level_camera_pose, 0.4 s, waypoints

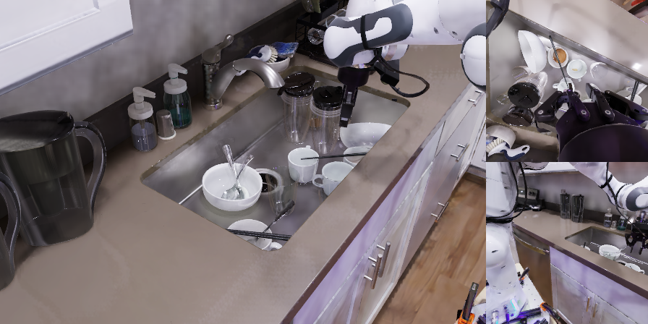R 258 719 1088, -4 100 4, -24 3 -97, 38. Camera 768, 0 62 78, 100 0 0
R565680522496600504476503403038

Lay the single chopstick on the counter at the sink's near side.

R578706536506600500506499400022
